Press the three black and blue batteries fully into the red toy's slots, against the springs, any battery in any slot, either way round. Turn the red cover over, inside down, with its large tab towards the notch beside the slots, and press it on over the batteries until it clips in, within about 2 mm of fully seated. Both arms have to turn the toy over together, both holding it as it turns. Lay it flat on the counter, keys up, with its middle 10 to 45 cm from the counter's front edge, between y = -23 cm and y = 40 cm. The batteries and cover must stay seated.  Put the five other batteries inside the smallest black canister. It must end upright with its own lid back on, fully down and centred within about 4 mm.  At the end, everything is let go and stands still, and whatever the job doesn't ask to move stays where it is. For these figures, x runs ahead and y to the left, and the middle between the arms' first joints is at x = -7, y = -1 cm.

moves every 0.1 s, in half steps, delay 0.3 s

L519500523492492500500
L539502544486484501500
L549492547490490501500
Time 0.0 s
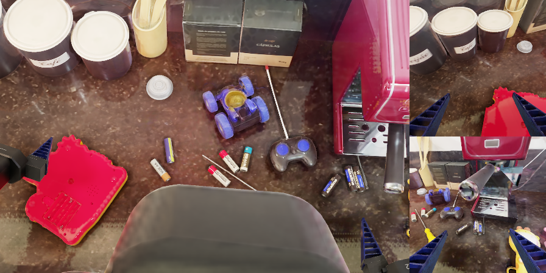C569 R574700293479528594598501522104e583637174 L417703329524559577595503468103e393676217

L549494547490488499500
L547498553486484501500
L545498547488488501500
L543498548488488501500
L545502551484484499500
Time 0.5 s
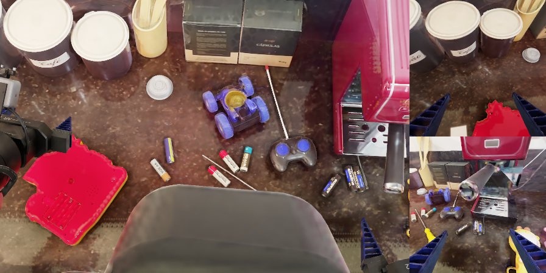C569 R574700293479528594598501522104e583637174 L426704341512569572599500484103e395682238

L545498545488486499500
L543498546488486501500
L543502546486484501500e530470596
L541500546488486501500e525464587
L520500525492494502500
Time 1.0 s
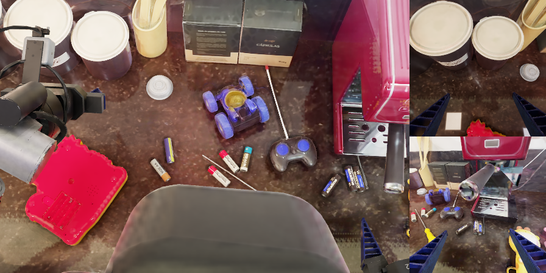C569 R574700293479528594598501522104e583637174 L436704352502577564600499497103e402683265

L517500519494494500500
L517502521492492500500
L519502523492492500500e506468542
L515502517494494500500e496466534
L509500515496496502500
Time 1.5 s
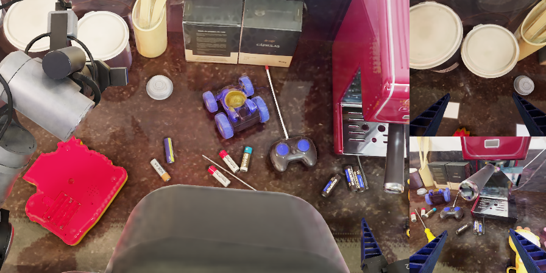C569 R574700293479528594598501522104e583637174 L443704360497582558600499506103e408678280

L511500511
L509500510498496500500
L506502508e491474519
L506500508496498500500e485468519
L501498510496498502500
